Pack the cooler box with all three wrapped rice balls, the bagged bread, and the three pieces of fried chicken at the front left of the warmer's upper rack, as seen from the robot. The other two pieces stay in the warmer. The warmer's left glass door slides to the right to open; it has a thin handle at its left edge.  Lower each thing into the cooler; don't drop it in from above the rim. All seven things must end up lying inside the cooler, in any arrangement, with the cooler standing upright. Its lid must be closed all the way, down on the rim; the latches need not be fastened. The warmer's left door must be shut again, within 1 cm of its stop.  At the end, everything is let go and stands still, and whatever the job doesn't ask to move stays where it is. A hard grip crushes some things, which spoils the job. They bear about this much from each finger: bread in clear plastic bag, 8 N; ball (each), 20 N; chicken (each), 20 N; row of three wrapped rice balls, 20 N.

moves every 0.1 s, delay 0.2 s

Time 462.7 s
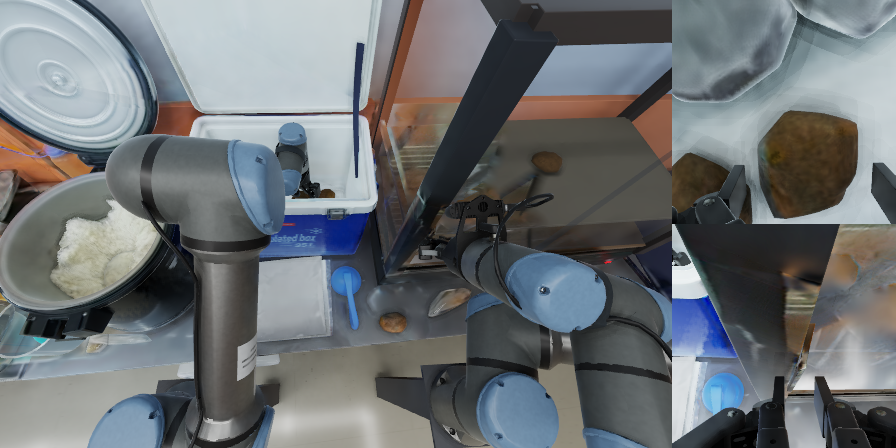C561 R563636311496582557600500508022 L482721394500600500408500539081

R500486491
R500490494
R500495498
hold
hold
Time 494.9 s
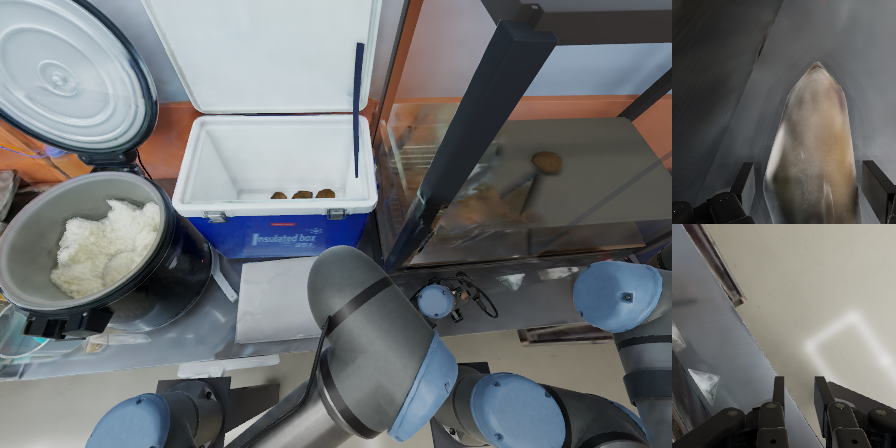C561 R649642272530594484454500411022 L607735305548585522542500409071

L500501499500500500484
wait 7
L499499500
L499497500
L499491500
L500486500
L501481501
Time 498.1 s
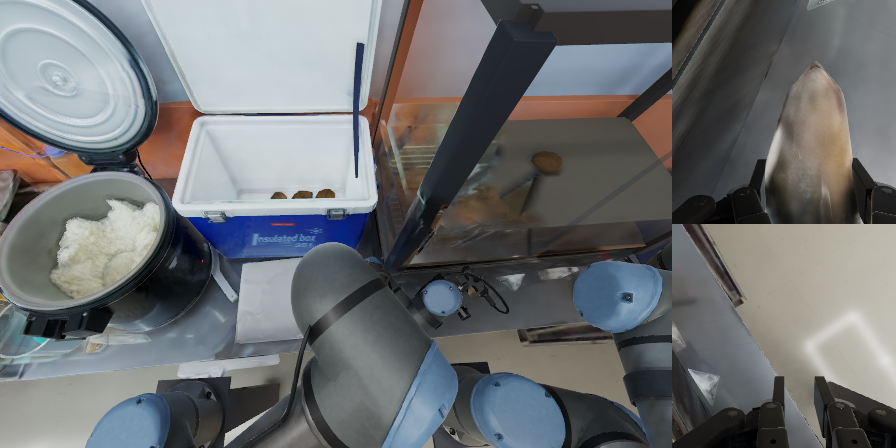C561 R649642272530594484454500411022 L606719303548585522548495412054

L478436472487484495500
L472432466485482495500
L465430461484481495500
L459431455483479495500
L453435450482478495500
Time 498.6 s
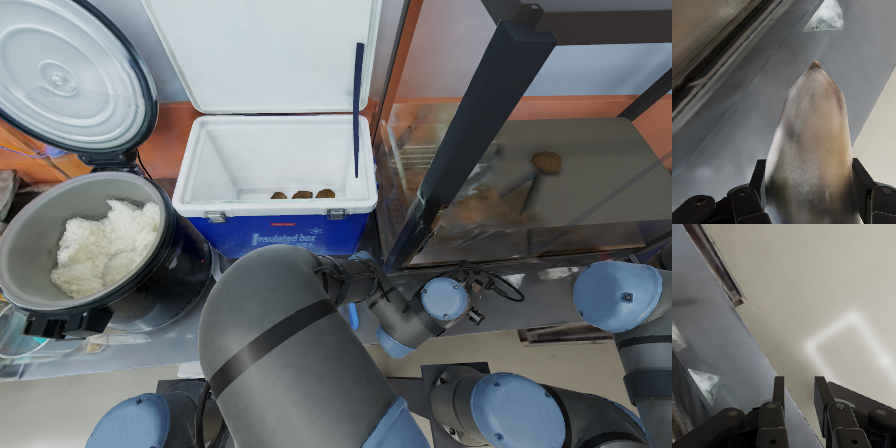C561 R649642272530594484454500411022 L595690290549586516567475430054

L447440446481477495500
L443447443481477495500
L439455441481476496500
L438464440481476497500
L437473440481477497500
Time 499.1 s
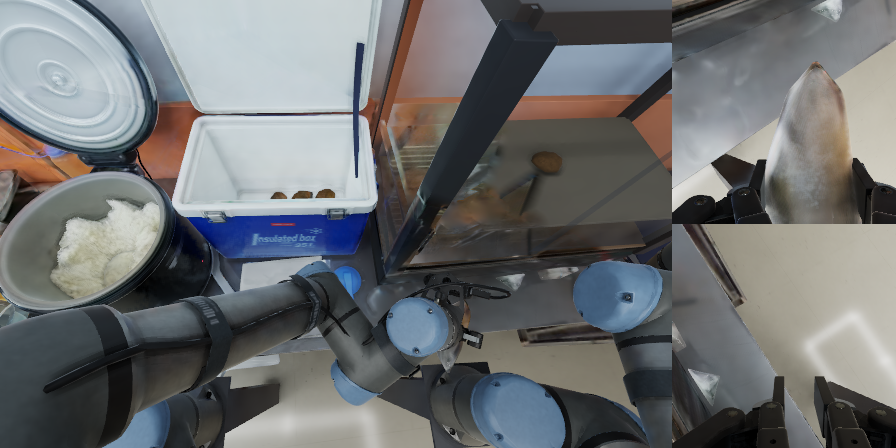C561 R649642272530594484454500411022 L571664267551585509583454468054

L439483442481478497500
L441491445482479498500
L446498450483480499500
L451503455485482499500
L457508460486484499500
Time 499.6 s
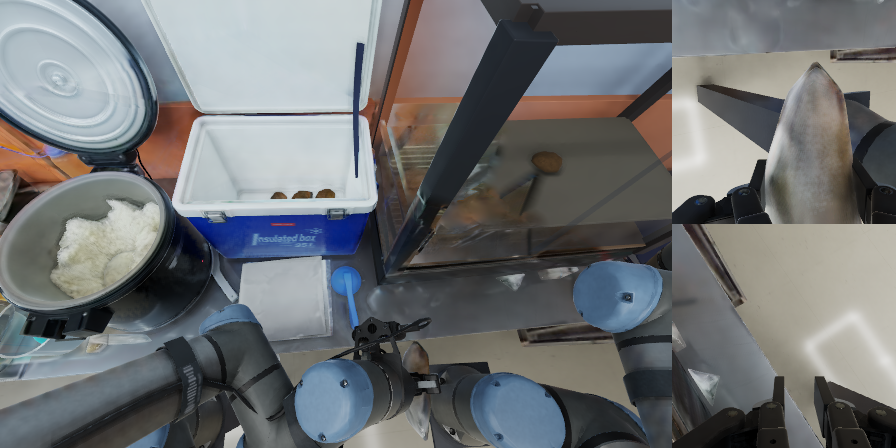C561 R649642272530594484454500411022 L543656242552585503585448512054

L463510466488487499500
L471510473490489500500
L479508481493492500500
L487506488496495500500
L494504494
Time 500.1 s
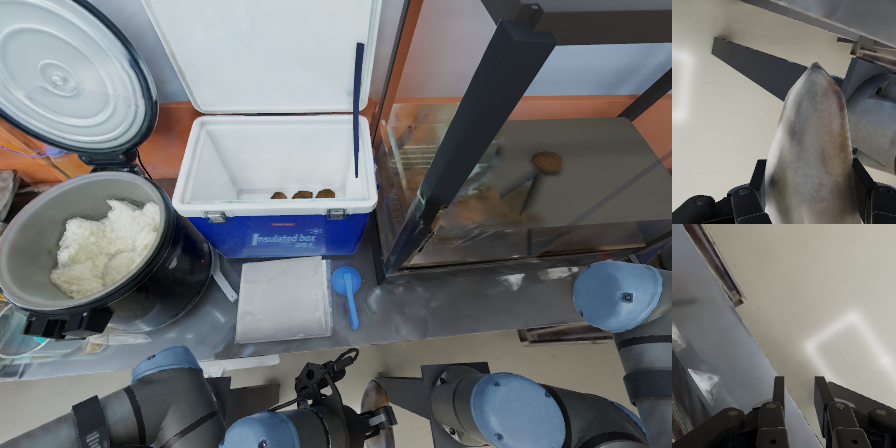C561 R649642272530594484454500411022 L528659228553585498579451538054

L498502498
hold
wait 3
L501499504500499501500
L505494519500495503500
L511485542500490505500
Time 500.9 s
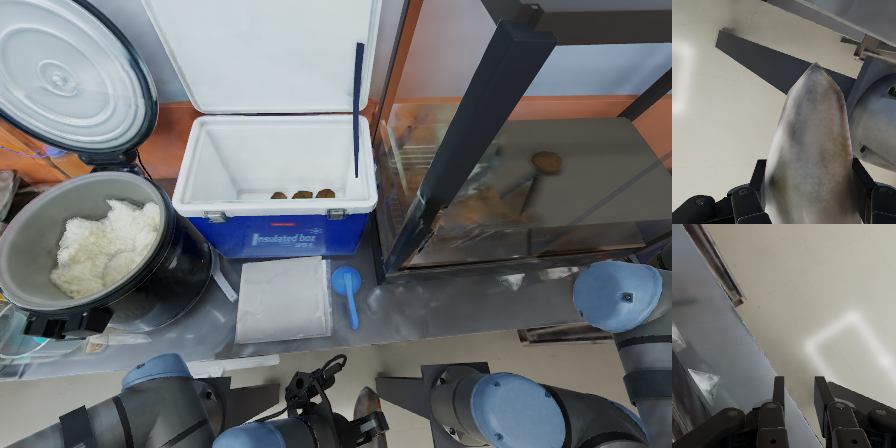C561 R649642272530594484454500411022 L526660226553585498578452539054

L514477567501485507500
L512469588501481508500
L506463605501477510500
L496457619500473511500
L483453628500471513500
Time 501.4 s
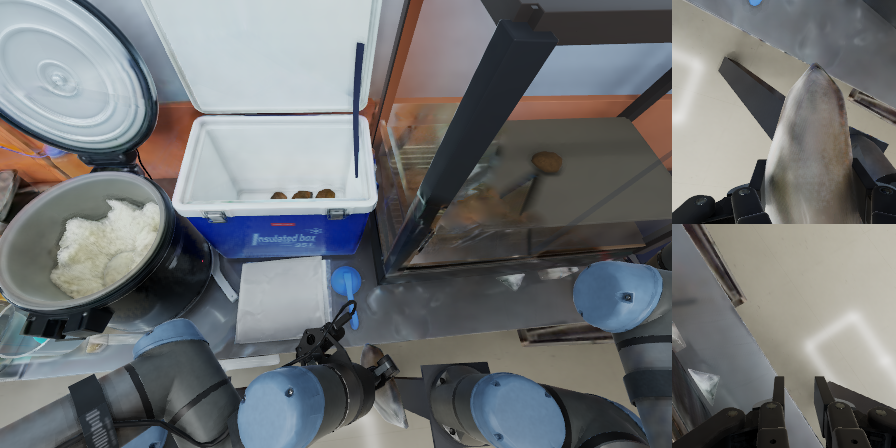C561 R649642272530594484454500411022 L531649256543590510572459557054

L467450633499470513500
L452448632499470514500
L437447627498470514500
L425447617498470514500
L415449605497472513500
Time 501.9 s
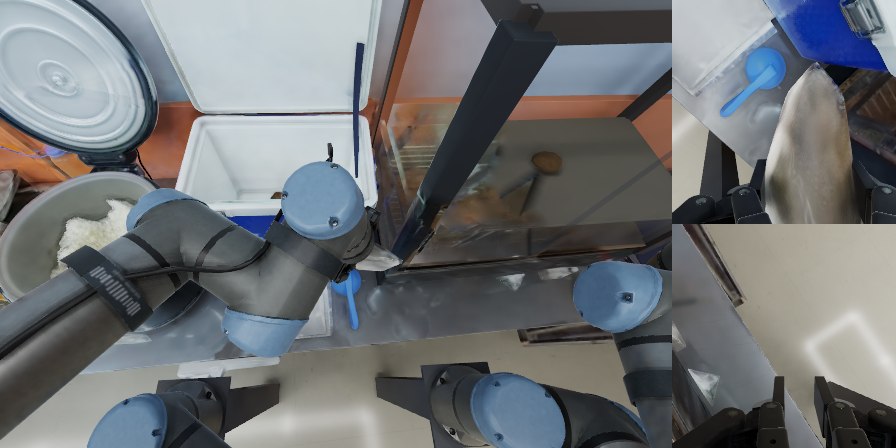C561 R649642272530594484454500411022 L517627314515596523546473585054

L411453590497474512500
L411457575496476511500
L417463559496479510500
L428469544497483508500
L445477530498488506500
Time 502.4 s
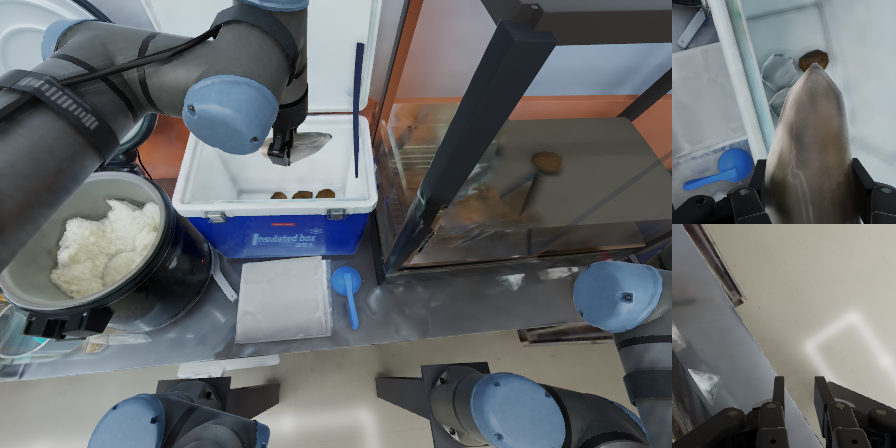C561 R649642272530594484454500411022 L479606354488598518512483598054

L465486517499492504500
L484494507499496502500
L495499502
hold
hold
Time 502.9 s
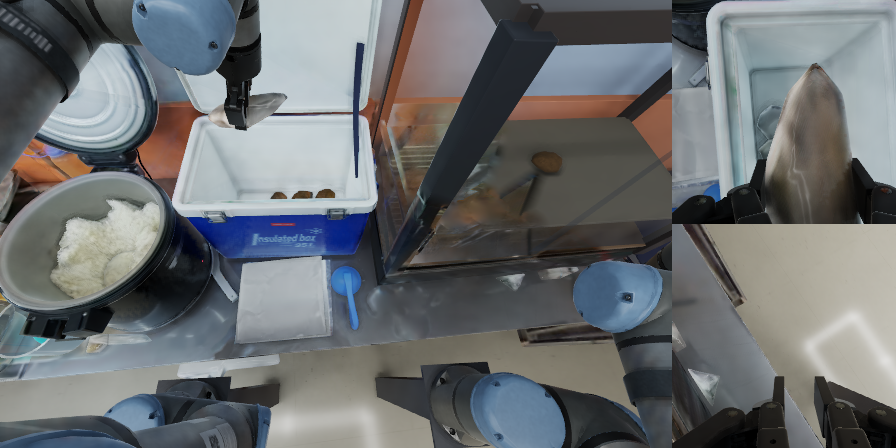C561 R649642272530594484454500411022 L464600362480597514502486599054

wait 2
L501504504500499500500
L503516512500496499500
L507535524499490499500
L511555534499485499500
L515574541498481499500
L517589544498478499500
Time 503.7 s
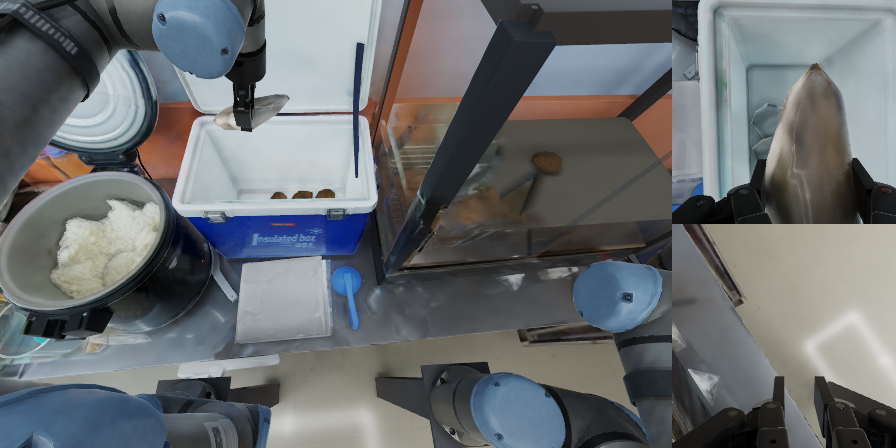C561 R649642272530594484454500411022 L466610369480597511491487599054

L519605543498475500500
L520615539498473501500
L519622531499473502500
L518625522498473502500
L517624512499474503500
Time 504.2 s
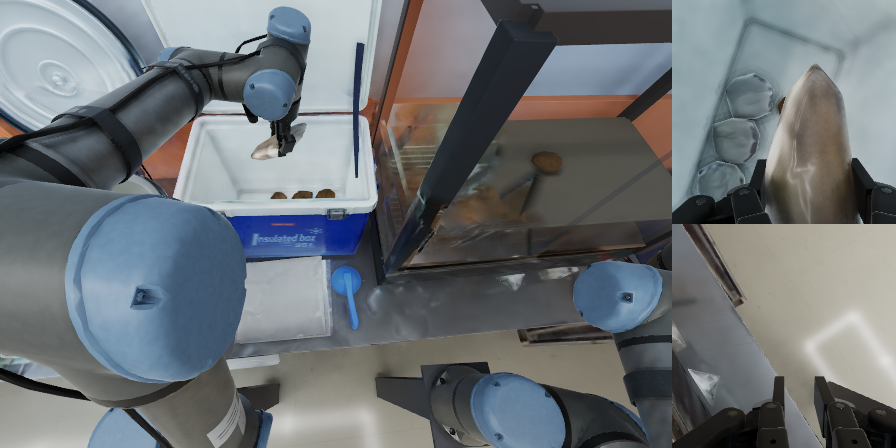C561 R649642272530594484454500411022 L474657388477597500454489588054

L515618503499476504500
L513605496499479504500
L510589491499482504500
L507568491499486503500
L505542493500491502500
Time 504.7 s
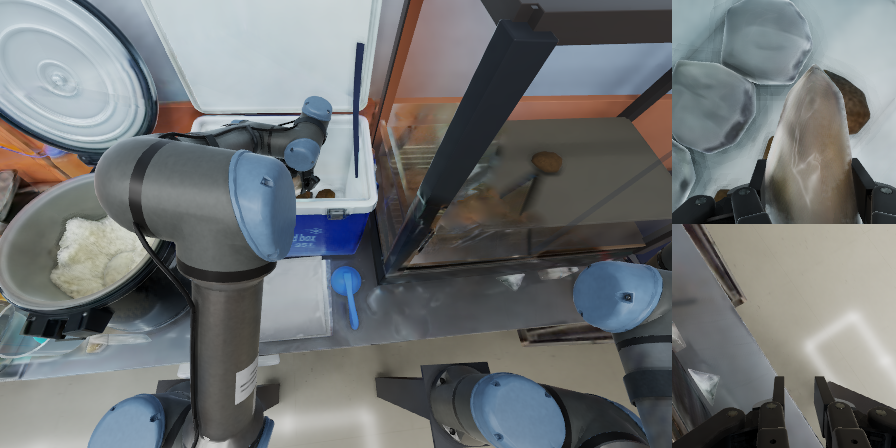C561 R649642272530594484454500411022 L480707389474596490426487566054

L502519497500497501500
L501505499
hold
hold
hold
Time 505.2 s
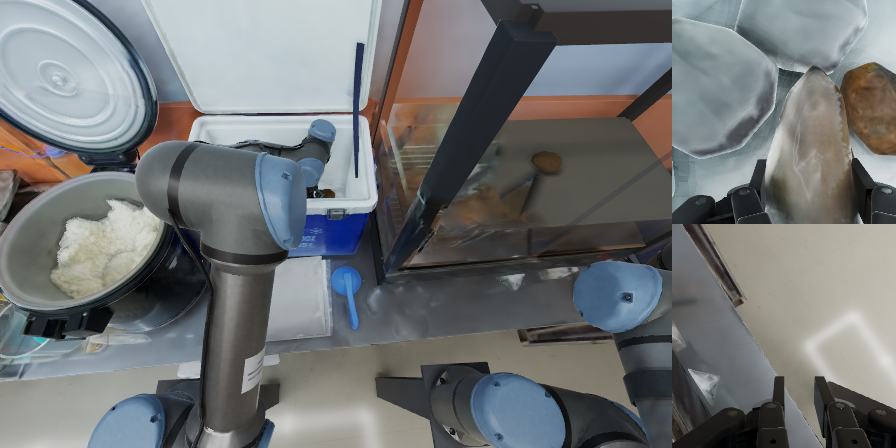C561 R649642272530594484454500411022 L481717388473596488422485561054

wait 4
L500500500500500500534
L500500500500500500534
L500500500500500500532
L500500500500500500519
L500500500500500500506
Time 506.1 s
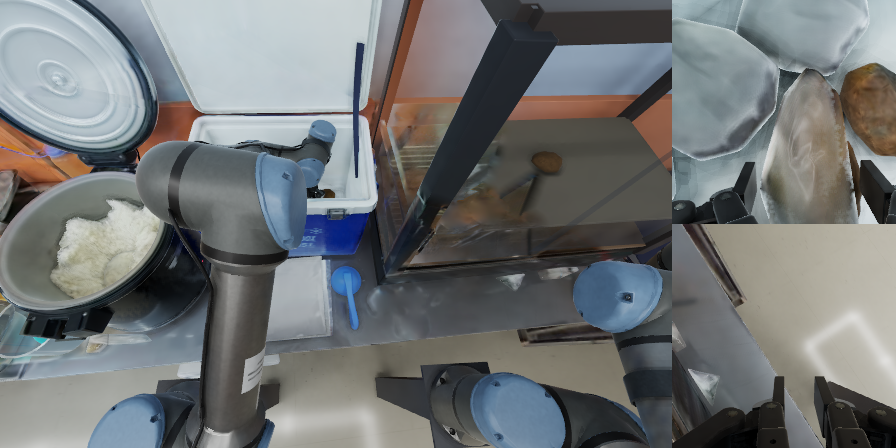C561 R649642272530594484454500411022 L481718388473595488422485561082

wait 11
L501492500500501499500
L503469502499505498500
L506436502498511496500
L508403501498517495500
L509381494498522493500
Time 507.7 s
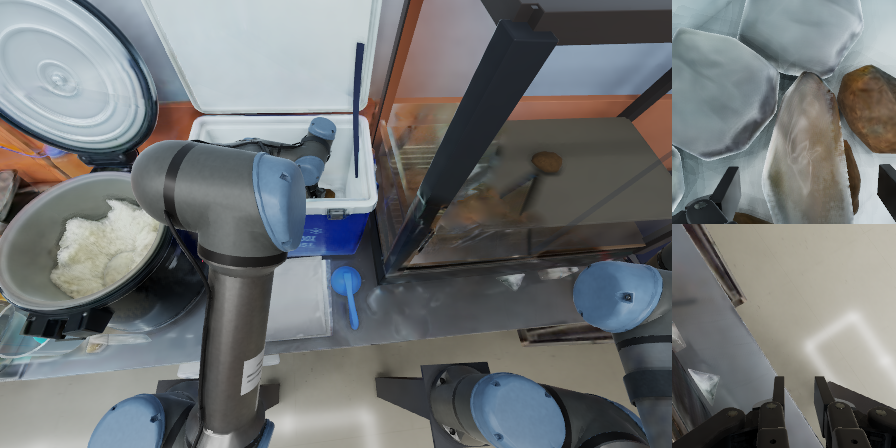C561 R649642272530594484454500411022 L482709388474596488425488566087

L508366484498525493500
L506361473497526492500
L503364462498526493500
L502376455498524493500
L499394453499521494500
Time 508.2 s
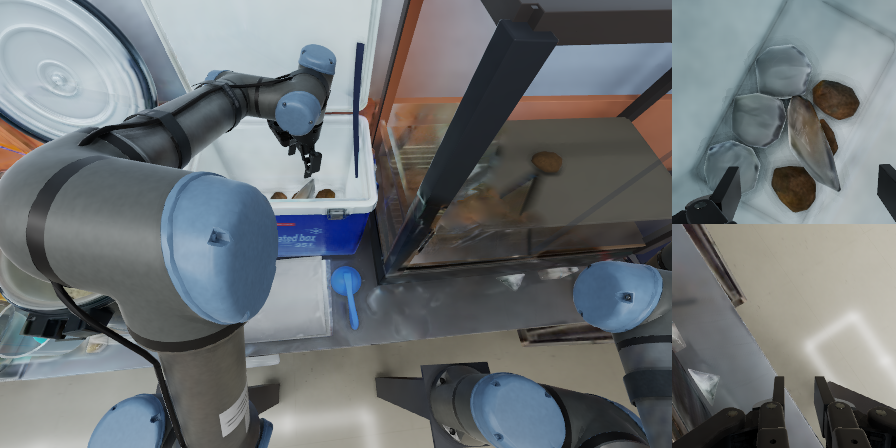C561 R649642272530594484454500411022 L485653379481598492454498589087

L499419459499517495500
L499448472500511497500
L499476487501505499500
L500492497
L500498499
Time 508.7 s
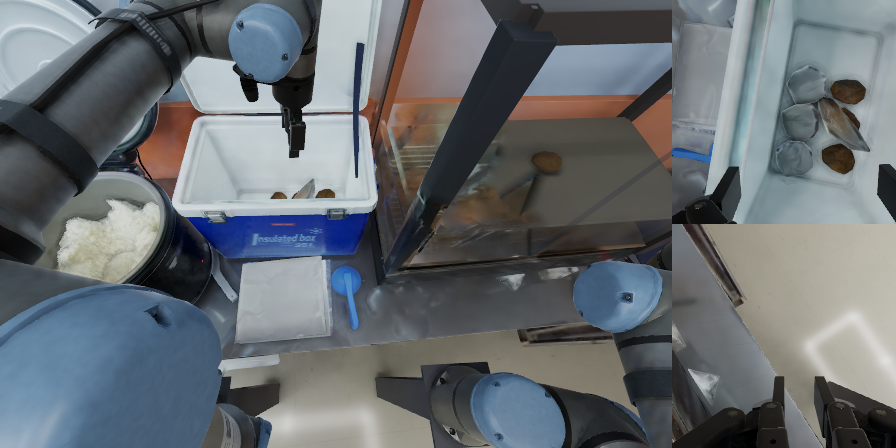C561 R649642272530594484454500411022 L484620363485599494476502597087

L500498500
L500498500
L500498500
L500498500
hold
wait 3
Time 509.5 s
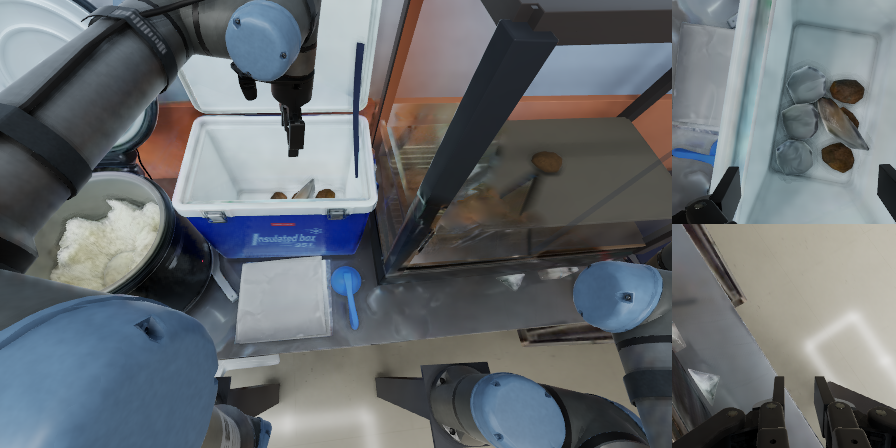C561 R649642272530594484454500411022 L484620363485599495477501597087

L500487511503501498500
L500453538511503493500
L498409568522507487500
L493378581530510485500
L489376571530510488500
L490407546522507493500
L494455521511504497500
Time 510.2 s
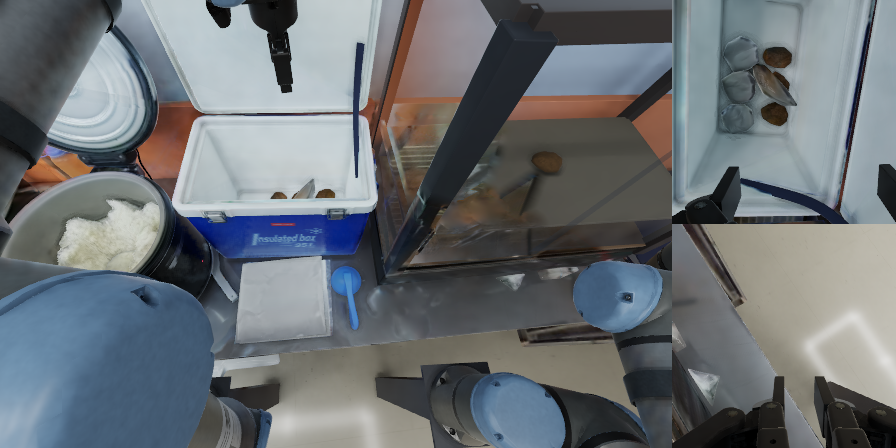C561 R649642272530594484454500411022 L483580389503596528485473595087

L498491505503501499500
L499502501
hold
hold
hold
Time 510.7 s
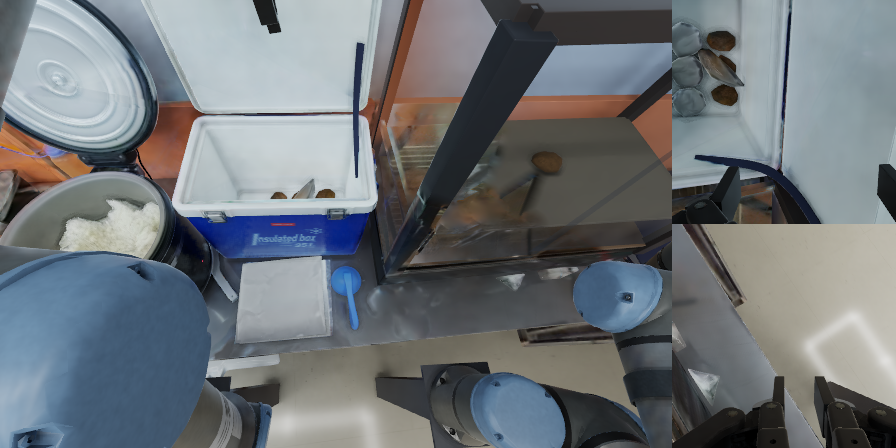C561 R649642272530594484454500411022 L482569394506593537487464592087

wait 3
L499499505
L494494517501501502500
L486487533502502503500
L478482546504503505500
L473481553504503505500
L471484552504503506500
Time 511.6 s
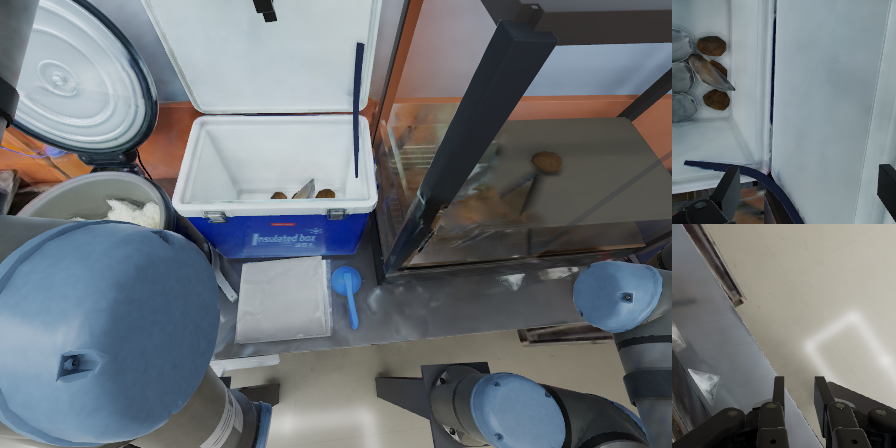C561 R649642272530594484454500411022 L478565403504592539489462592087

L472488547503502506500
L476493536503502505500
L484496523502501504500
L492499510
L498499503
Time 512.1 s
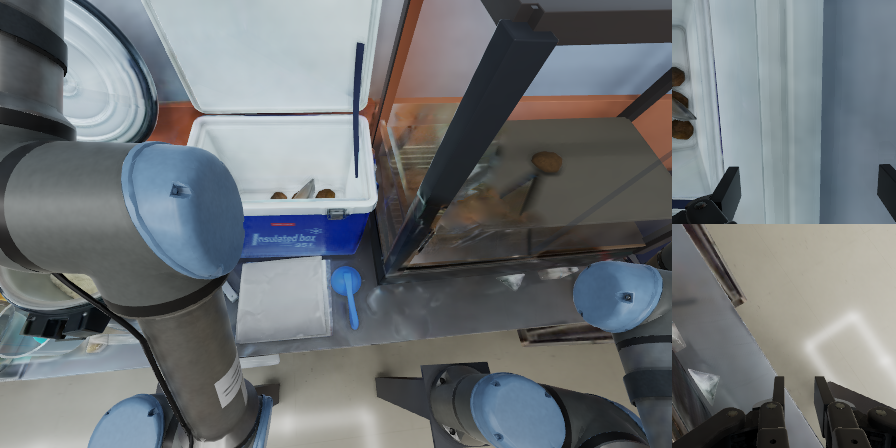C561 R649642272530594484454500411022 L467560422499590544496456590087

hold
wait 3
L501503500
L501506500
L500511500
L500512499
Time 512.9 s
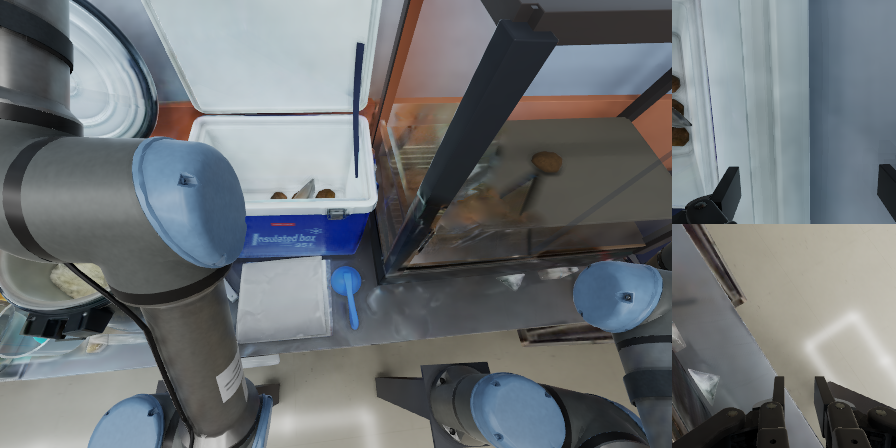C561 R649642272530594484454500411022 L466561423498590544496456590087

L500512499
L500512499
L500512499
L500515498
L500513499
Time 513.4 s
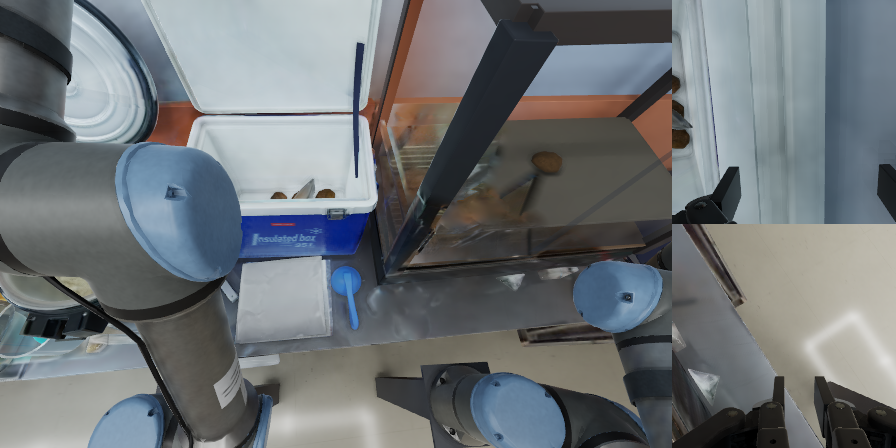C561 R649642272530594484454500411022 L466568424498590544496456590087

L500513499
L500513499
L500514498
L500508499
hold
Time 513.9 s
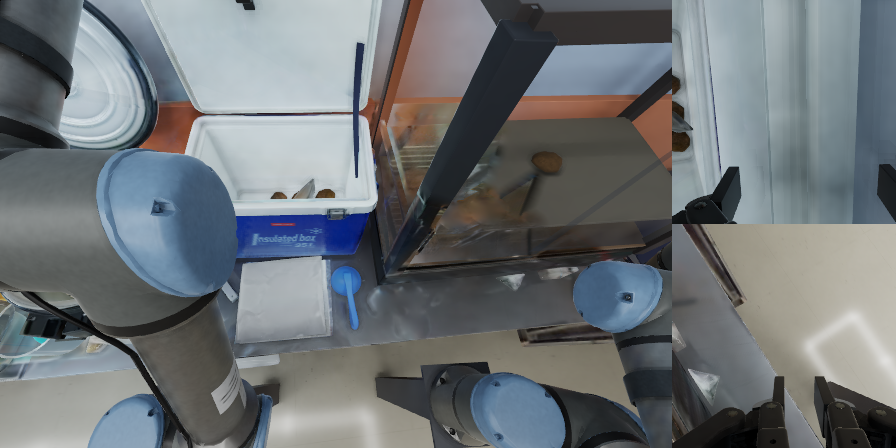C561 R649642272530594484454500411022 L466575423498590544496456590087

L500497501
L500497495
L501498489502500500500
L501500483
L501497482503500500500
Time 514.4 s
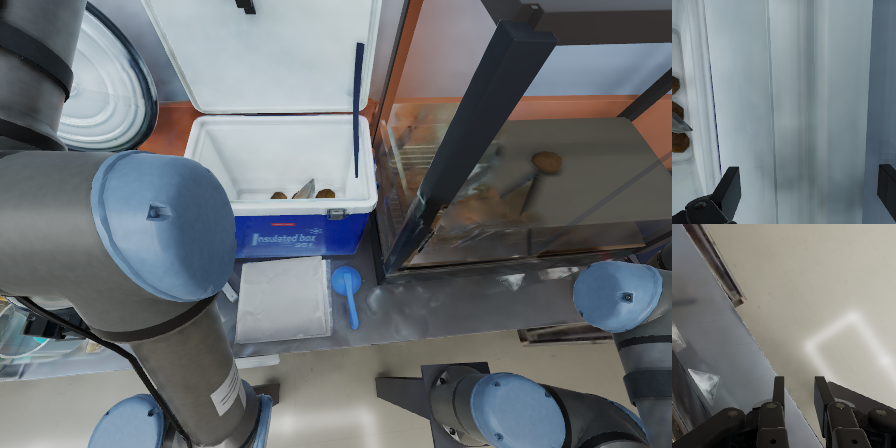C561 R649642272530594484454500411022 L466576422498590544496456590087

L501497487
L501498487502500500500
L501499487502500500500
L501500482503500500500
L501500483
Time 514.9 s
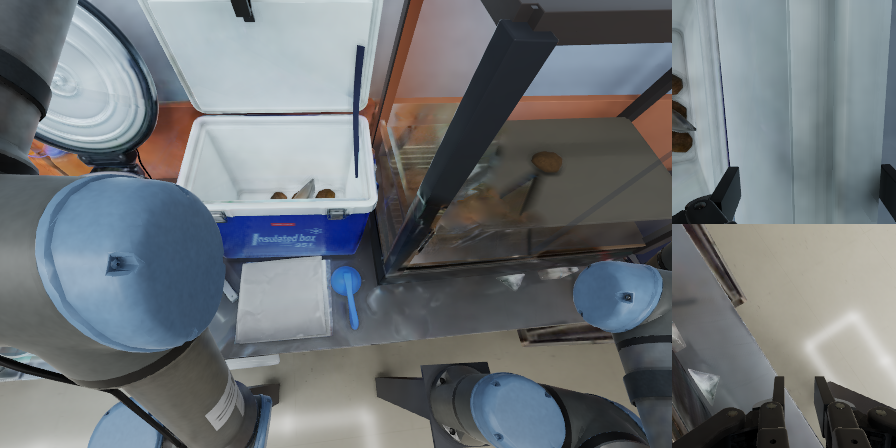C561 R649642272530594484454500411022 L466576416498588547496453588088

L501500482503500500500
L501500484
L501501483503500500500
L502501484
L502502482503500500500
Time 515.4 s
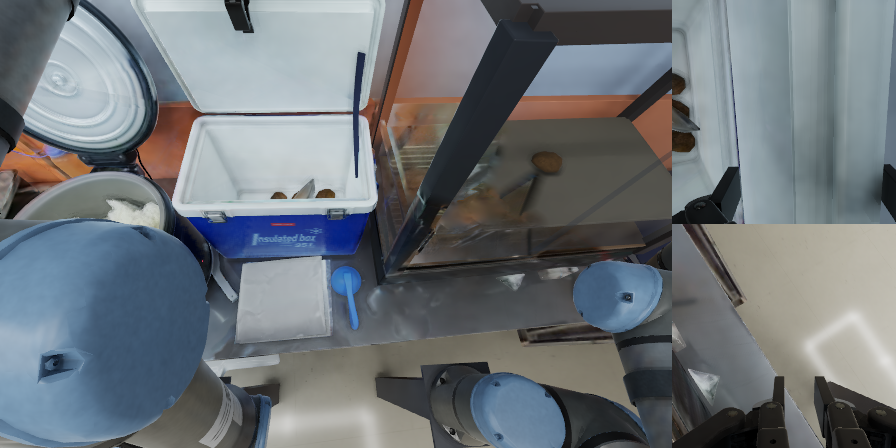C561 R649642272530594484454500411022 L467576409498587550496450586088

L501501483
L501502483503500500500
L501501483
L501502484503500500500
L501502484
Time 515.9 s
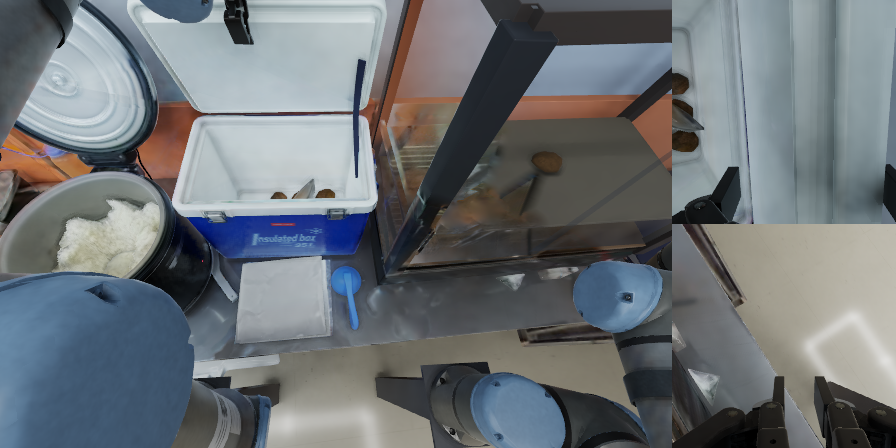C561 R649642272530594484454500411022 L467578401498585553497447585088

L501504485503500500500
L501504484
L501504484503500500500
L501504483
L501504483503500500500
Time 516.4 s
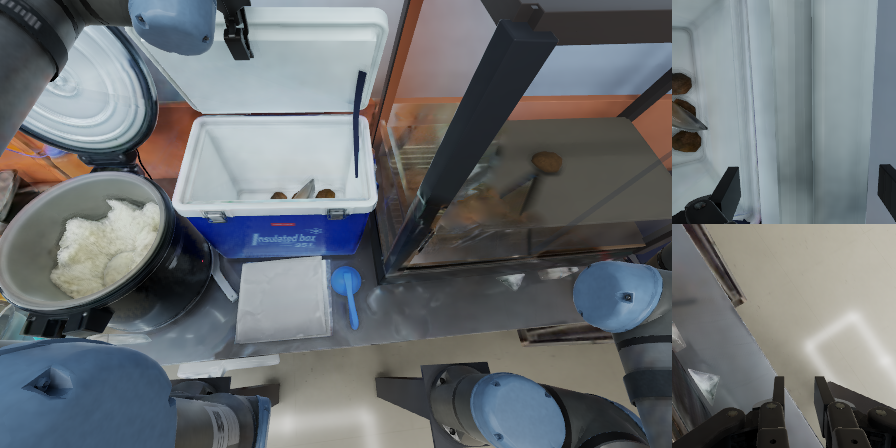C561 R649642272530594484454500411022 L467580395498583556497444583088

L501503485
L501504485503500500500
L501505485503500500500
L501507484503500500500
L501506485503499500500
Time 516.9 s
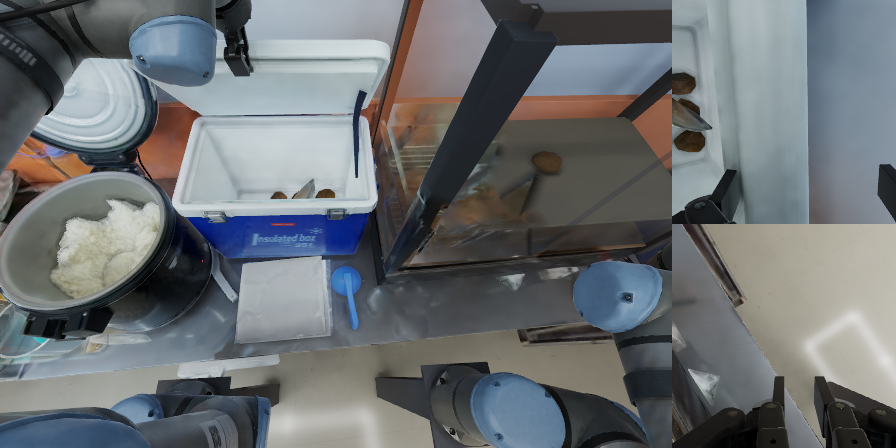C561 R649642272530594484454500411022 L468583388498581559497441581088

L501506485
L501506485503500500500
L501506485
L501507486503500500500
L501507487503500500500
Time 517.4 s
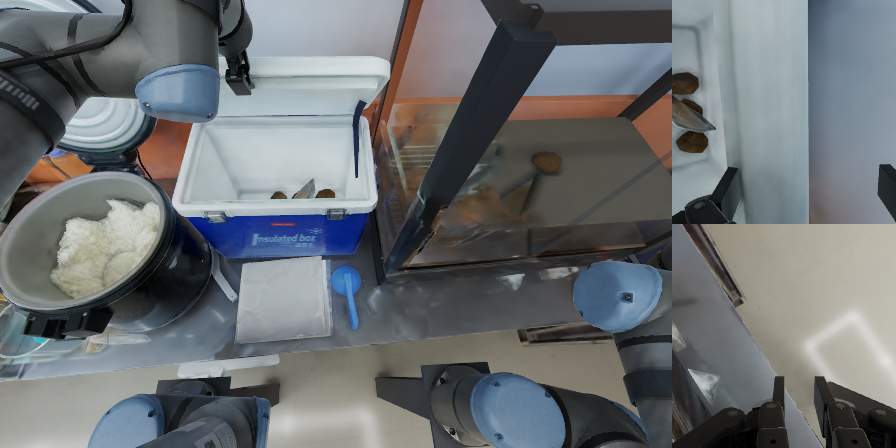C561 R649642272530594484454500411022 L468586381498579562497438579088

L501509486504500500500
L501509486503500501500
L501509486503500500500
L501508487503500500500
L501508487503500500500
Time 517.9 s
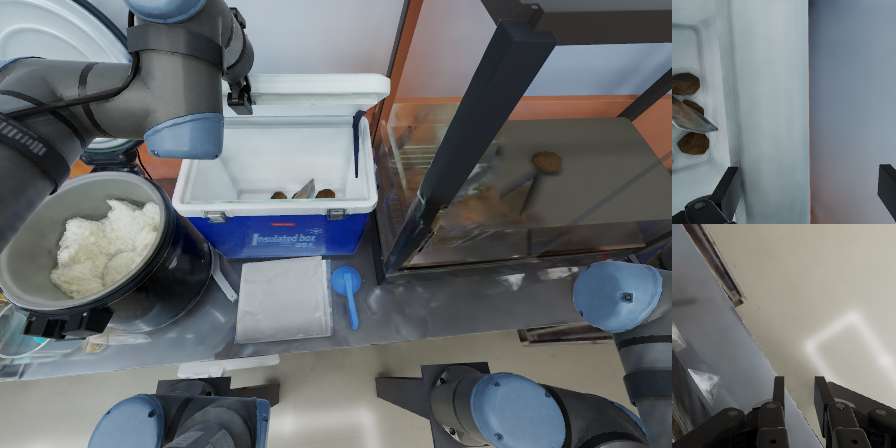C561 R649642272530594484454500411022 L468590376497576565497435576088

L501509488503500500500
L501510488504500500500
L501511488504500500500
L501511488504500500500
L501511488503500500500
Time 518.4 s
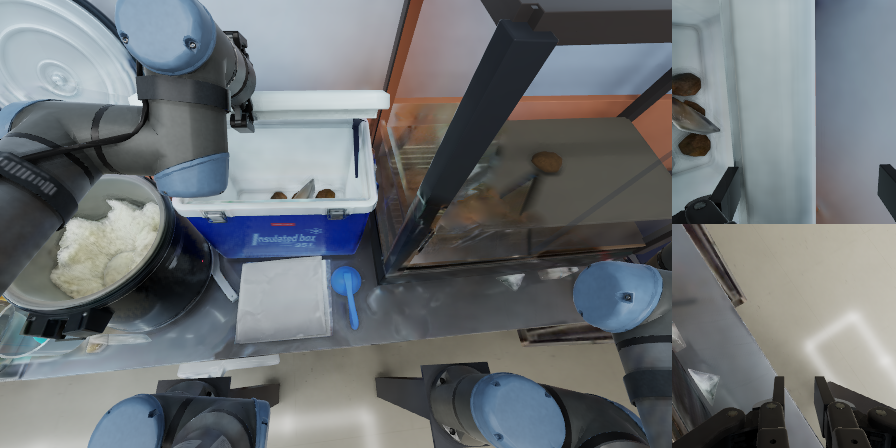C561 R649642272530594484454500411022 L468595370497573569497431573088

L501511488504500500500
L501510489504500500500
L501510489504500500500
L501511490503500500500
L501512490503500500500
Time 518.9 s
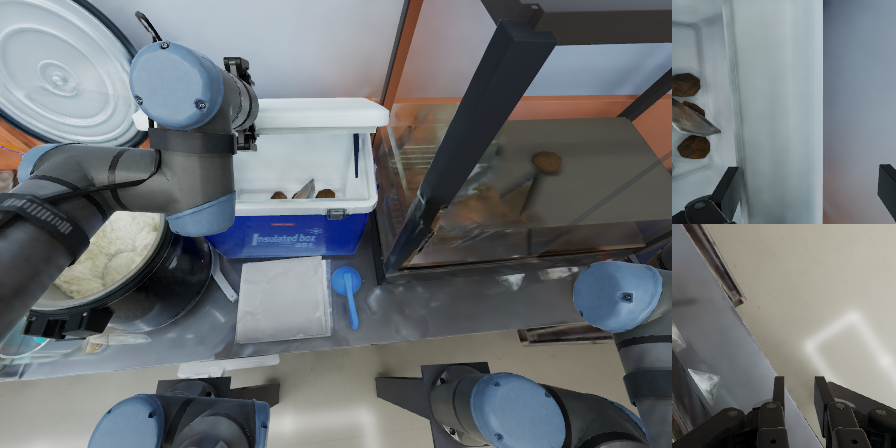C561 R649642272530594484454500411022 L469601365497569572497428569088

L500512490504500500500
L500512490504500500500
L500512490504500500500
L501512491503500500500
L501512491503500500500
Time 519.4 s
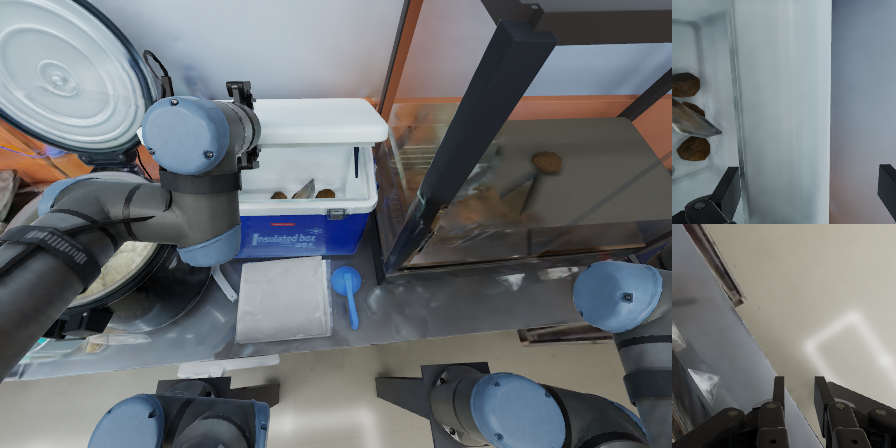C561 R649642272530594484454500411022 L469606361497565576497424565088

L501512492503499500500
L500513492504499500500
L500514492504500500500
L501515492503500500500
L501515492503500500500
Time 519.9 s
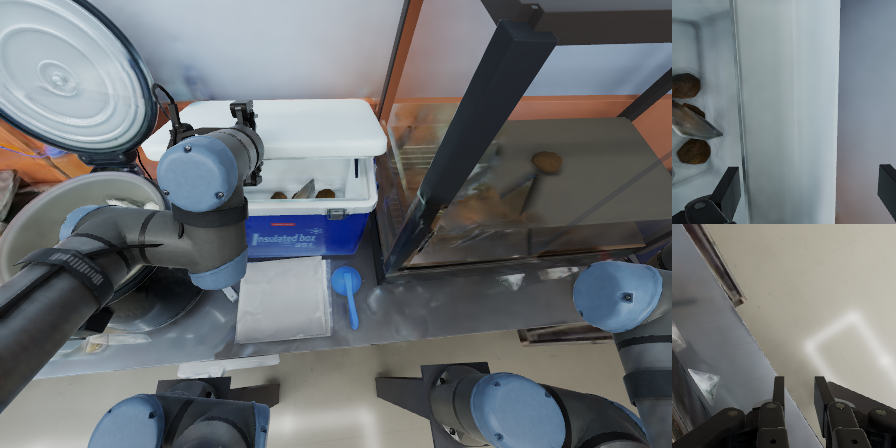C561 R649642272530594484454500411022 L469613358497561579497421561088

L501514493
L500514493503500500500
L500514494503500501500
L500515494503500501500
L500515495503500500500
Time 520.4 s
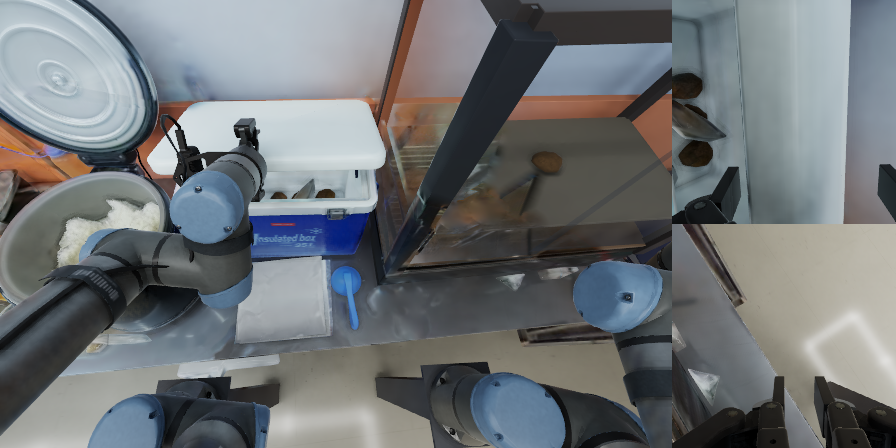C561 R649642272530594484454500411022 L469619355497558581497418558088

L500514495
L500511496502500500500
L500509497502500500500
L500509497
L500510497503500500500
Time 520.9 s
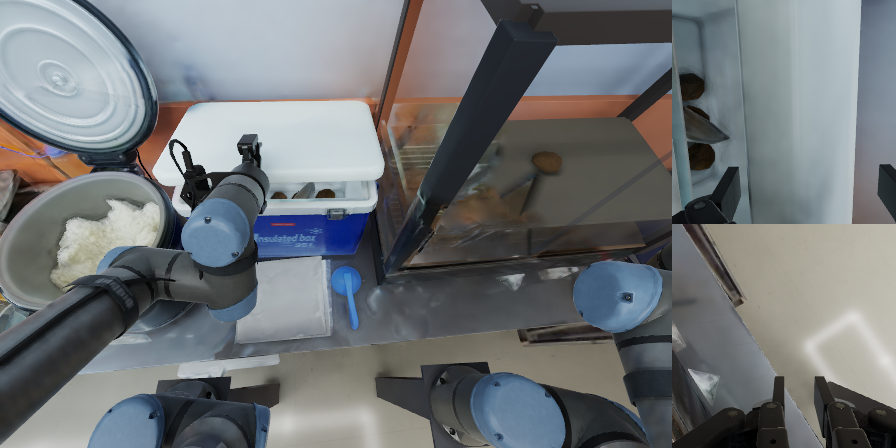C561 R649642272530594484454500411022 L469625353496555583498417555088

L501509498
L501509498
L500507498502500500500
L500507498
L500504498
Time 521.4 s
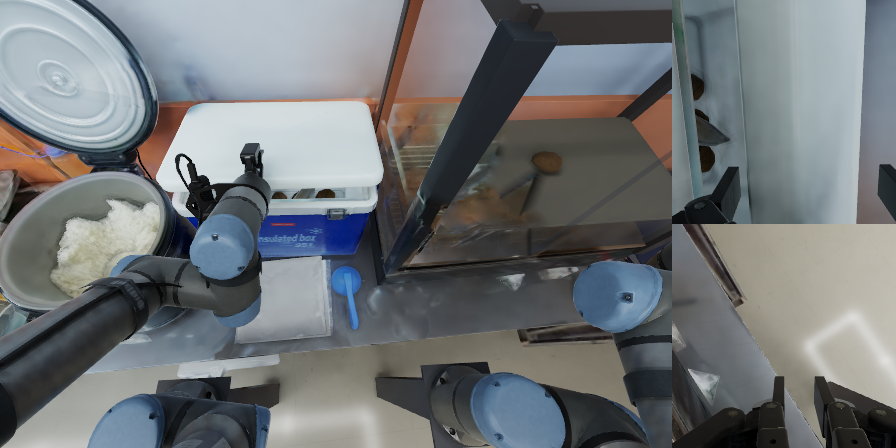C561 R649642272530594484454500411022 L469629352496553585498415553088

L500504499
L500503498
L500504498501500500500
L500503498
L500504498
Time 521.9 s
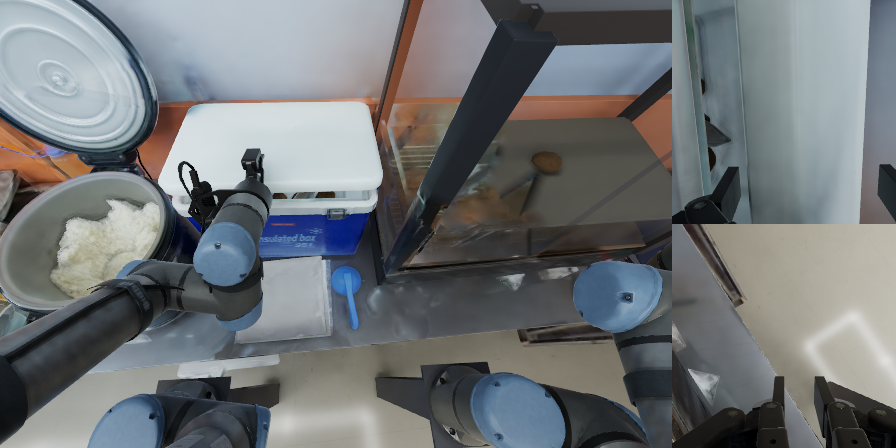C561 R649642272530594484454500411022 L469631351496552586498414551088

L500503498
L500503498501500500500
L500502499
L500502499
L500501498
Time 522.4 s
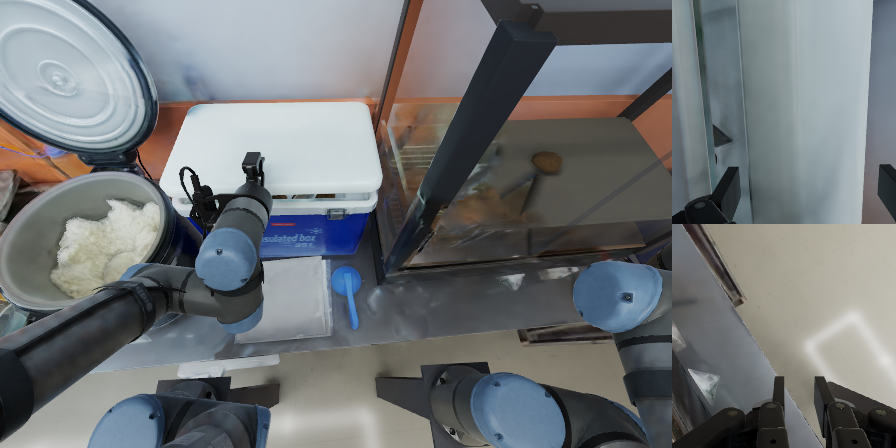C561 R649642272530594484454500411022 L469633351496551586498414551088

L500501497
L501501497
L501500497
L501500497
L500501497
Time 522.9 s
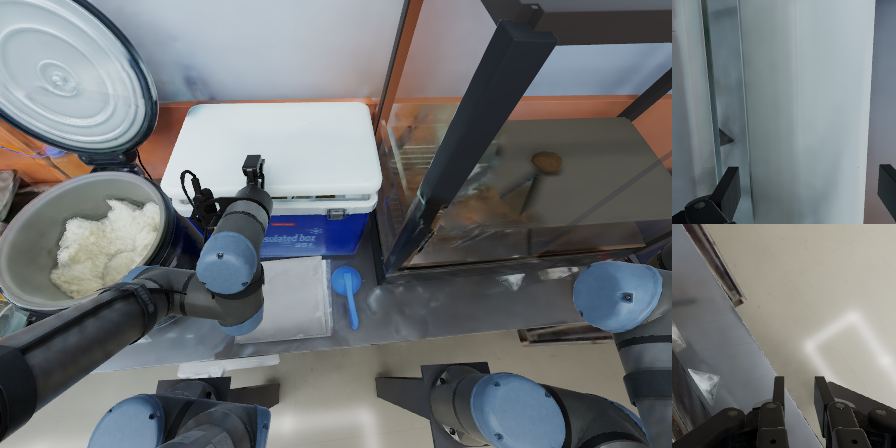C561 R649642272530594484454500411022 L469633350496551586498414551088

L500500497
L500500497
L500500498
hold
hold
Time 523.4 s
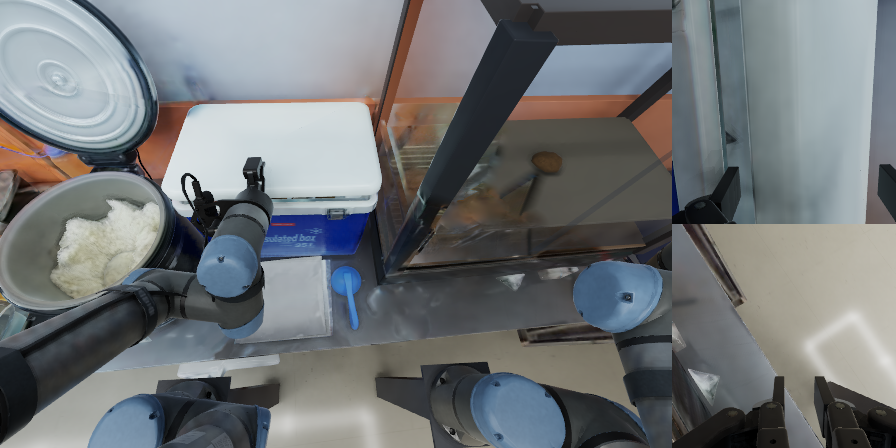C561 R649642272530594484454500411022 L469634349496551586498414551088

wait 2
L500499496
L500499492
L501499489
L501499489
L501499487
L501498485
